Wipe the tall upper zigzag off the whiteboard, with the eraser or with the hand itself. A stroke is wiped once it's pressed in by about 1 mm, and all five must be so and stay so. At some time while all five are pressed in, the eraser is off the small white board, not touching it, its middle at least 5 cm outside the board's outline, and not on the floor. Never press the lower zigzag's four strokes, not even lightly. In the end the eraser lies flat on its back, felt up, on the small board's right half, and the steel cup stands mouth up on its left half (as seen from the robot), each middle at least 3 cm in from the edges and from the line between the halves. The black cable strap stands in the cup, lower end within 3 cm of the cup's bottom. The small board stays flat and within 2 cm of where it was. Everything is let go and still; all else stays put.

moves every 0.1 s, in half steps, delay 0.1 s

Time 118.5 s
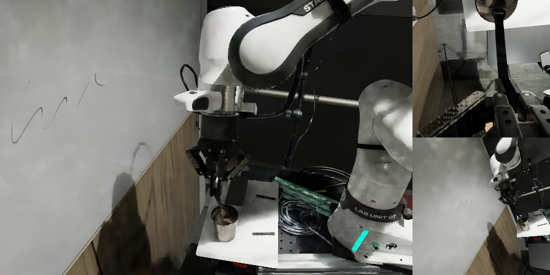C533 R506607357496595468595494471011e616492369

hold
hold
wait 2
R504528507
R508556517
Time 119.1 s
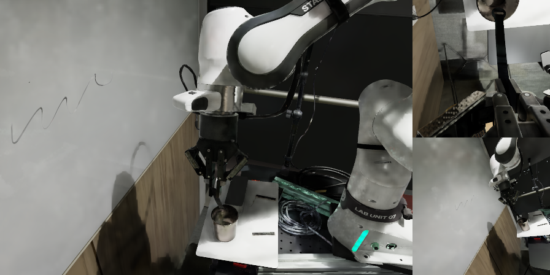C533 R505608357495595468595495471011e614492369

R514582525
R520596526
R522596525
R519580520
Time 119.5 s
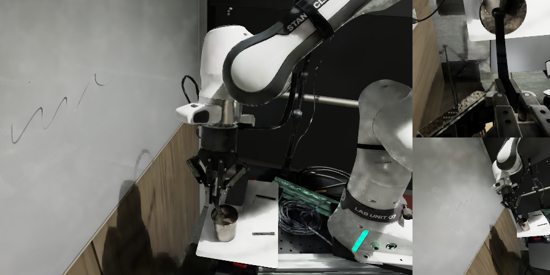C533 R506617360495595468595495470011e609491370

R517564515
R513544512
R512530508
R511520505
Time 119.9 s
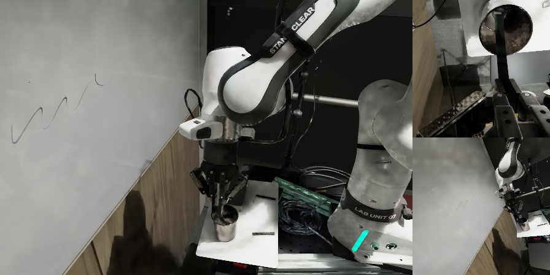C533 R507627363496595468595494470011e602491371

R512514503
R510510501499500502524
R510506501499500502524
R512506501499500502523
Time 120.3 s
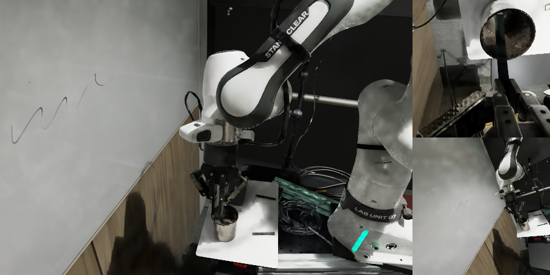C533 R507628363496595468595494470021e600491372

R512504501502500501514
R512504501
R510502501
R508500500
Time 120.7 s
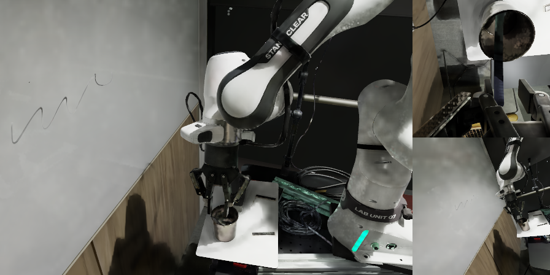C533 R508629363496595468595494470035e600491372

R506498500
R502496501
R502494501
R500496500
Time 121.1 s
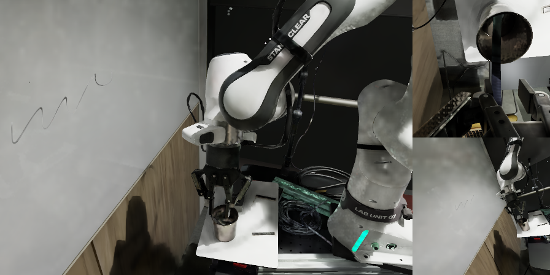C533 R508629363495595468595495470035e600491372

hold
R504456514500500500522
R507416529500500500522
R509378542499500498540
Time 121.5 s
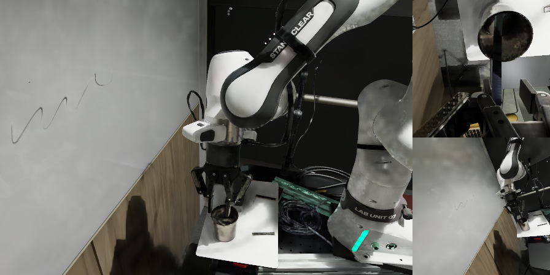C533 R508626364495595469596496472048e605491371

R511352551499502498531
R508384540499504498521
R508428525499504496511
R509468511500504494500
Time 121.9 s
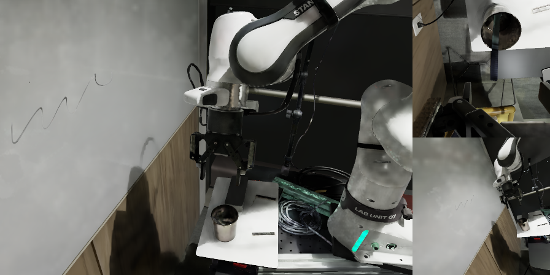C533 R509608370492594468596499471079e618493370

R509492507500502492500
R506500508501502490500
R506500508501502490500
R502498507500502492500
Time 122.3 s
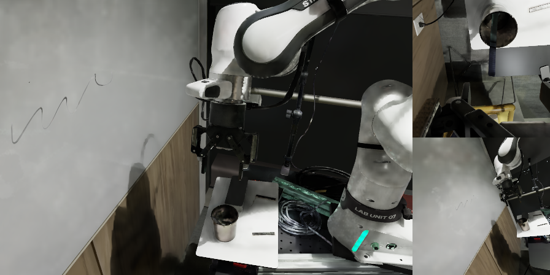C533 R510608370493595469596497471079e620493369

R496498505
R495498505
R493500502
R496500501
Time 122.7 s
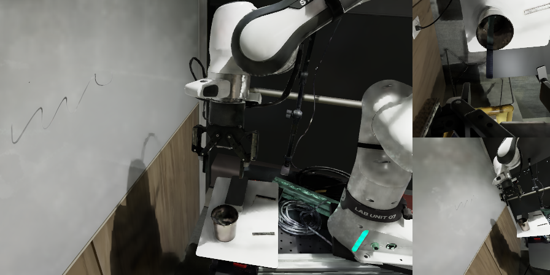C533 R510607371495595468595495470079e619493369

hold
hold
hold
hold
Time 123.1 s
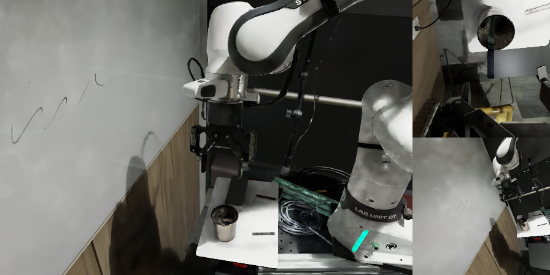C533 R509607371496595468595494470079e618493369

hold
hold
hold
hold
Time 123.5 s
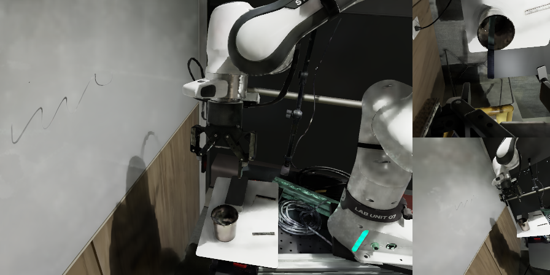C533 R509607371496595468595494470079e618493369

hold
hold
hold
hold
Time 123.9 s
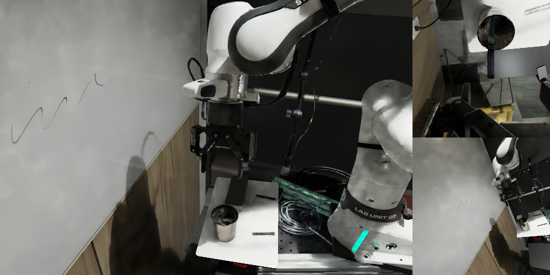C533 R509607371496595468595494470079e618493369

hold
hold
hold
hold
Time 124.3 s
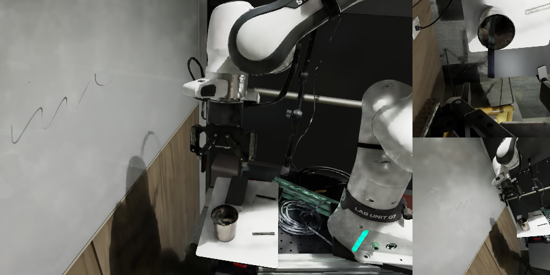C533 R509607371496595468595495470079e618493369

done
